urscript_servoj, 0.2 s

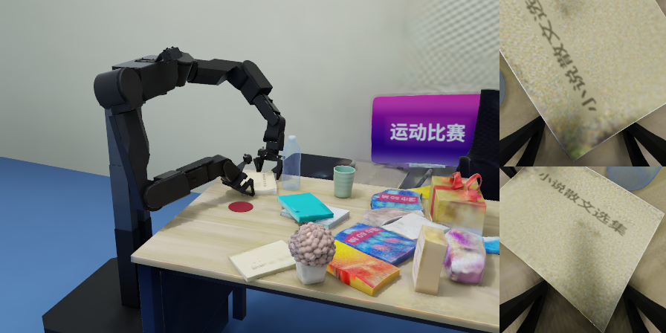R joints -15 2 60 -92 -14 -2 58, 309 148 13, 34 54 -77, 85 -53 0, 86. L joints 67 -59 -107 83 20 -47 -1, 347 325 15, -3 -37 -93, -99 16 -3, 85. Camera 977 -1674 820, -31 88 -34, 94 34 0
servoj([-0.2648, 0.0418, 1.0475, -1.5990, -0.2457, -0.0429, 1.0044]) # right
rq_move(36) # right
servoj([1.1620, -1.0318, -1.8594, 1.4429, 0.3509, -0.8158, -0.0201]) # left
rq_move(37) # left

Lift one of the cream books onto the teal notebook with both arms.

servoj([-0.2656, 0.0338, 1.0468, -1.5728, -0.2443, -0.0437, 0.9976]) # right
rq_move(49) # right
servoj([1.1502, -1.0214, -1.8635, 1.4455, 0.3462, -0.8164, -0.0115]) # left
rq_move(52) # left
